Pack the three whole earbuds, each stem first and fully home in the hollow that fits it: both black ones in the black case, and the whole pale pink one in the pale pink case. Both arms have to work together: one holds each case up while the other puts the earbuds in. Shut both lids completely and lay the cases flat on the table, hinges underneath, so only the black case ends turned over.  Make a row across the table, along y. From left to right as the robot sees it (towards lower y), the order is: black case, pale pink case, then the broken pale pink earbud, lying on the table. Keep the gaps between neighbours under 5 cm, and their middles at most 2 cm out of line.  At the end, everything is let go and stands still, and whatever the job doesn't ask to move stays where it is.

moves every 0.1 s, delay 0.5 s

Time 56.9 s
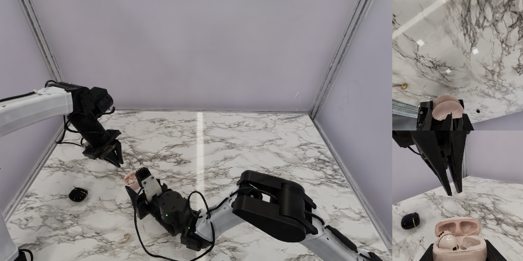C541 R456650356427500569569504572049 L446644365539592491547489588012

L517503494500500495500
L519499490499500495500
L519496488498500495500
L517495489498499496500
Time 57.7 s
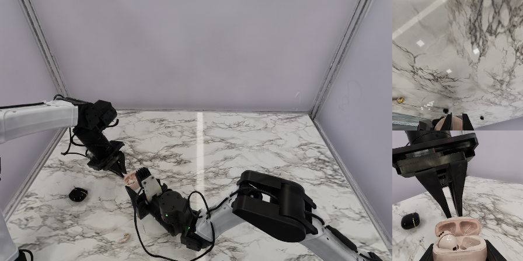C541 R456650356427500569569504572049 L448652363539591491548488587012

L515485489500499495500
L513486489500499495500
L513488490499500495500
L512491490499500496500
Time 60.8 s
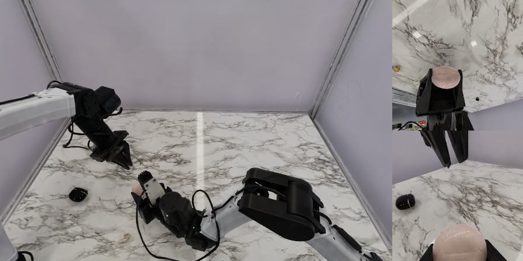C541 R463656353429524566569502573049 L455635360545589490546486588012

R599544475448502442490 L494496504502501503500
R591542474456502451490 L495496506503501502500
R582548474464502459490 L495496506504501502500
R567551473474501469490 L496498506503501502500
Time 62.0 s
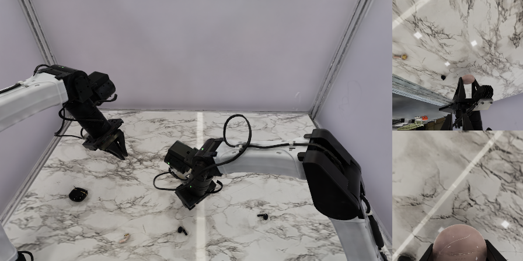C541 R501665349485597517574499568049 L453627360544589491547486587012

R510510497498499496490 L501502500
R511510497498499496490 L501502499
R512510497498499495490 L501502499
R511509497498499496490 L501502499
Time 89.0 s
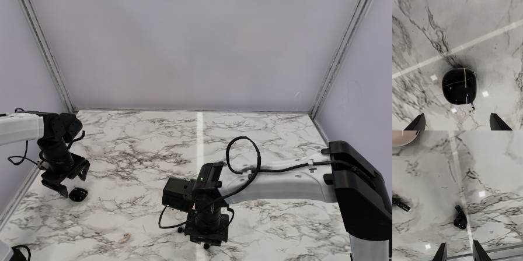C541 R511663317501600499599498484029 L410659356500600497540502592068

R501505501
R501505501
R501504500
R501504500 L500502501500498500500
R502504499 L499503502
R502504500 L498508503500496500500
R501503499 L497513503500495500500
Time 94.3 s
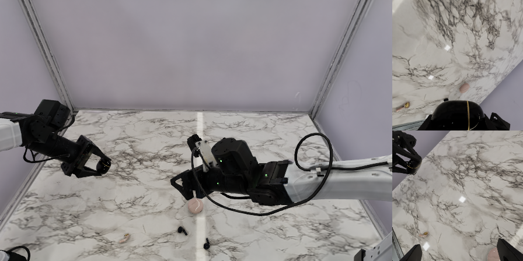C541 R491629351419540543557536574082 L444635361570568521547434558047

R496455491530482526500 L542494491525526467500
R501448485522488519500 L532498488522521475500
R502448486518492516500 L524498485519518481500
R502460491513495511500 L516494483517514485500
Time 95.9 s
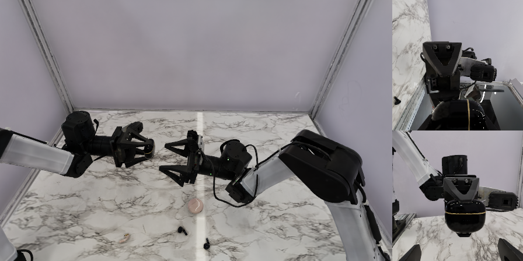C541 R480624359402480508508501600082 L474620362600501491501400503047

R499503501
R499503501
R499502501
R499502501
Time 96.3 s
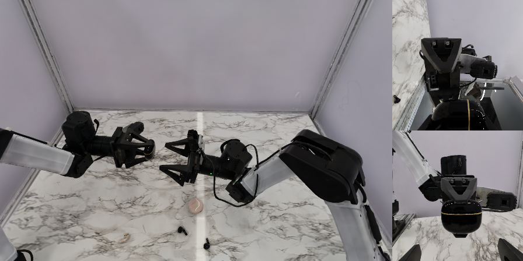C541 R480624359402480508508501600082 L474620361600501491501400503047

hold
hold
hold
hold
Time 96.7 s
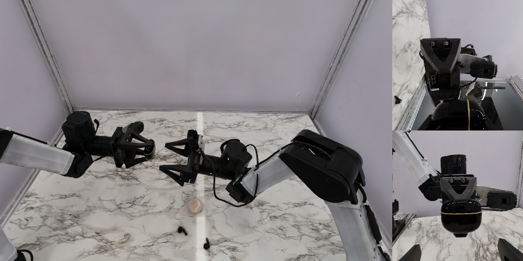C541 R480624359402481509508501600082 L474620361600501491501400502047

hold
hold
R498500500
R497500500
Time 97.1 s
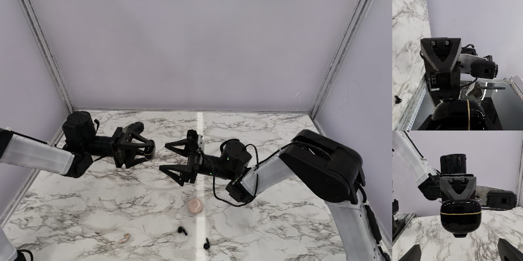C541 R480624360402481509509502600082 L474621361600501491502400503047

R493499500
R491500500499501500500
R486501500
R483503501498501500500
R479505499
R477509498497499499500
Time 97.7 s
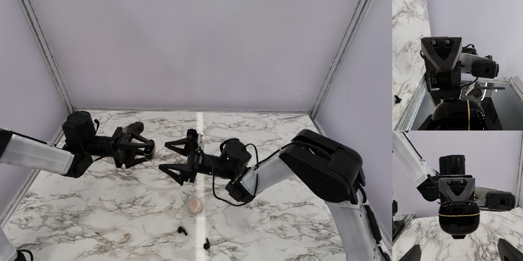C541 R480623360402481509509502600082 L474620361600501491501400503047

R478517498496499497500
R481523500495499495500
R485524499495499495500
R488523499496499495500
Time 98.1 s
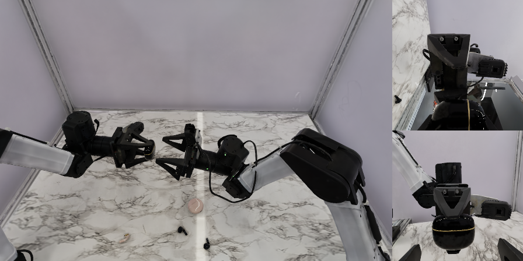C541 R477618362403477511511500599082 L474620361600501491501400502047

R491522498497499496500
R492523497497499496500
R493523496497499496492
R493522496497499496492
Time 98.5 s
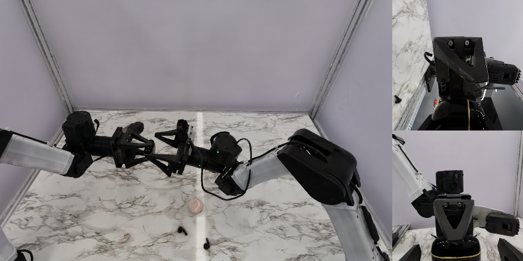C541 R472616362403477511511501599082 L474620361600501491501400502047

R493522496498499497484
R494520496498499497484
R496513497499499498484
R499503499500500500484
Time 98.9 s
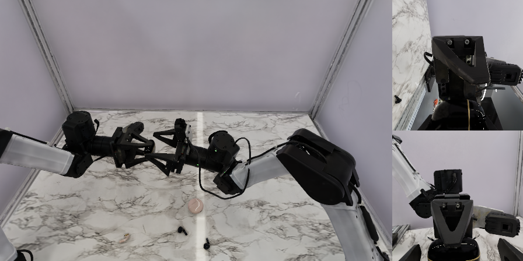C541 R472616363403477512512502599081 L474620361600501491501400502047

R501495500501500501484
R502495501501500501484
R502495501501500501484
R502495500501500501492
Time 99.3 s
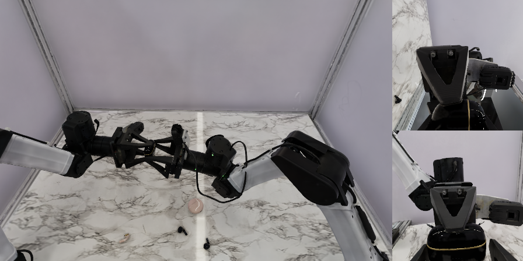C541 R470623362402481511510505599059 L474620361600501491501400502047

R502495500501500501492
R501495500501500501492
R501495500
R501495500
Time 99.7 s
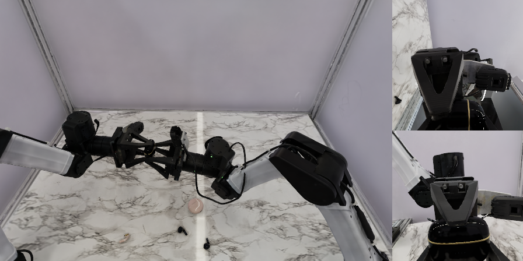C541 R470623362402481511510505599053 L474620361600501491501400503047

R501496500
R501496499
R500496499
R500496499
R501496499
R501496499
R501496499
R500496499
R500496499
R501496499
R501496499
R501497499
R500497499
R500497499
R501497499
R501497500 L500500500500500500522
R501497500 L500500500500500500522
R500498499 L500500500500500500517
hold
R499504500
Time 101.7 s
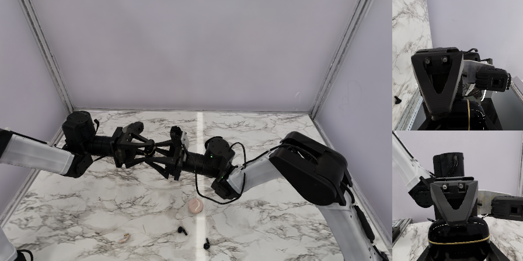C541 R470623362402481511510505599053 L474620361600501491501400503047

R499506501
R499506501 L497500500
R499506501 L493500501
R499505501 L485500501
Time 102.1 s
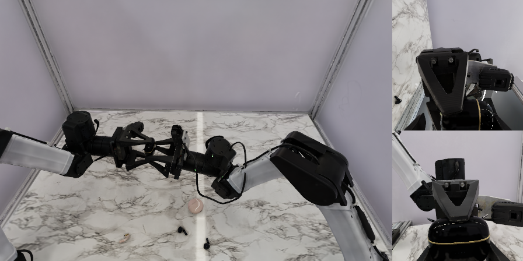C541 R470621361403479511510503599053 L474620361600501491501400503068

R499505501 L478500502
R499510500499499498490 L477500507498498501500
R499514499500497497490 L480502509497497502500
R498523497500495496490 L493505517494493505495
R497533496501492495490 L503507526492490508495
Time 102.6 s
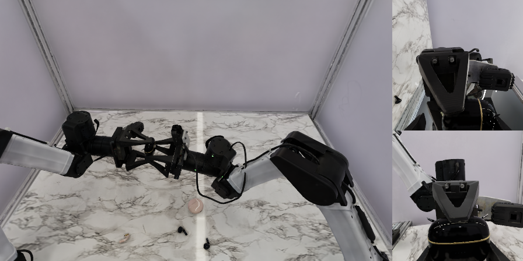C541 R470621361403479511510503599053 L474620361600501491501400503068

R495550496501489493490 L514508535491485514490
R494566496501487491490 L521510541490481519493
R489569494501487490490 L521515533489480526490
R486564489501488491490 L520521523488482531493
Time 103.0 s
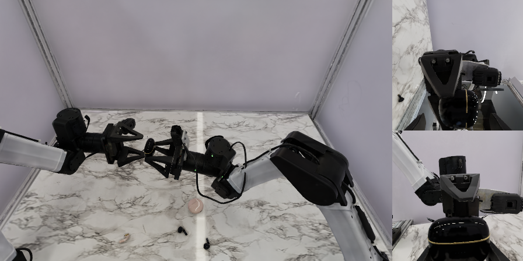C541 R470622360402480508508503600053 L467619364600502494502400503067

R482546487501491495490 L511526510489485535491
R479534485501494496490 L502528501490488537495
R480527486500496497490 L491529486491492542493
R481525484499497497490 L484528475491496547495
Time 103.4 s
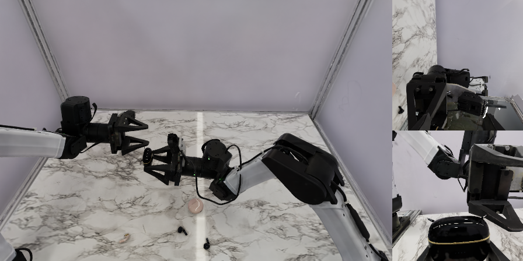C541 R468634358401487497497503600053 L472616376599513508512401509056

R487523490499499497490 L472527461492502551500
R493524496498501497490 L462526450492507554500
R497524501498502496490 L452533442492510554500
R498523503498502497490 L446538438491512552500
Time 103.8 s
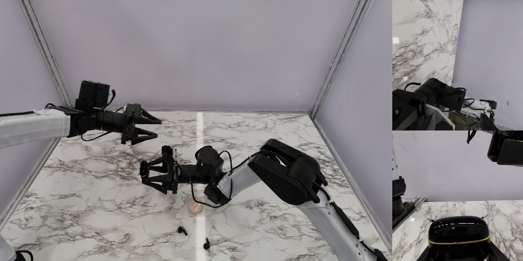C541 R463641356401489490490500600053 L477618380590541518538409518047

R498523503498502497490 L450541443491512543500
R498522503498502497490 L456537451493511534500
R498520502498502497490 L466533463496508522500
R499512502 L474536469496506515500
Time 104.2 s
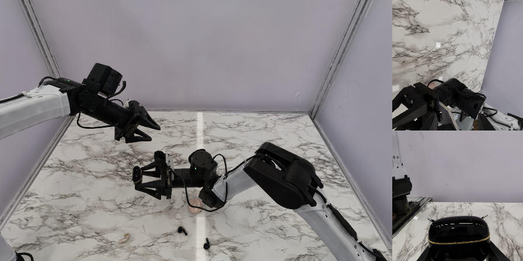C541 R460641352401489487487499599053 L472618372566574516571432518044

R499502501 L482533476496504510500
R499497500 L489527484498503507500
R499496499 L495517492500503504500
R499497499 L497510495501503503500
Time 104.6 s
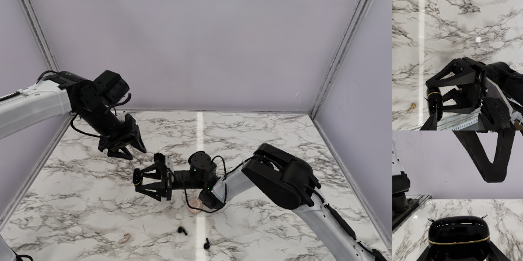C541 R460647353401492489488501599053 L462627359540591507590459514044

R500497498 L498506496500503503500
R500497499 L498507495500503503500
R500498499 L497507494499503503500
L497507494499503503500
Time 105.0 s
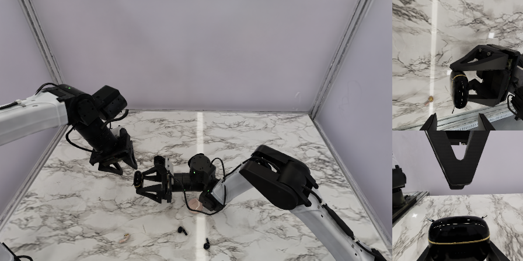C541 R460648353401492490490502599053 L457634354534594503593466514044

R500498500 L497507494499502503500
R500498500 L498505495499502503500
R500498500 L498503497
R500498500 L499501498
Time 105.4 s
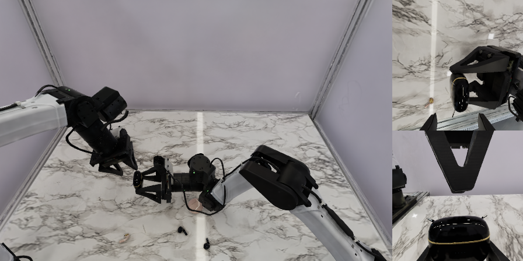C541 R460648353401492490490502599053 L457634354535594504593465514044

L498501499
hold
hold
hold
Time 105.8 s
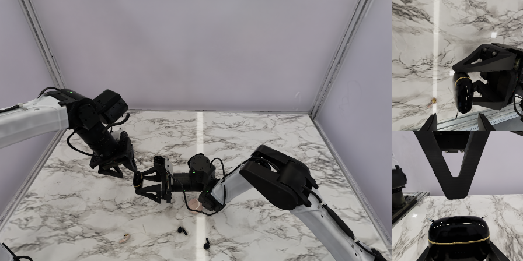C541 R460648353401492490490502599053 L457636353533594503594467511044

hold
hold
hold
hold
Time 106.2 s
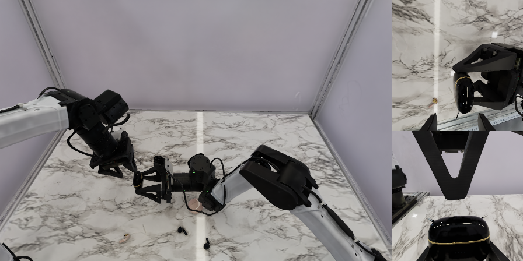C541 R460648353401492490490502599053 L457636353532595503594468511044

hold
L502500502
L503501502500499501500
L505503502
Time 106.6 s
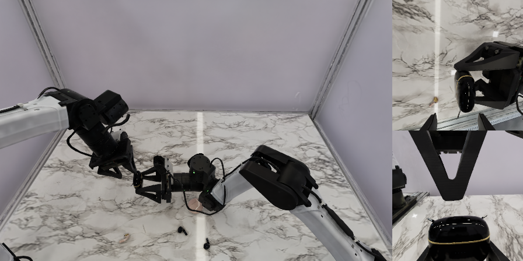C541 R460648353401492490490501599053 L457636352532595502594468511044

L506504503501498502500
L509507504501498503500
L511510505501497503500
L511512506501497502500
L511512507501497500500
L509509508502497499500
L507509506501497499500
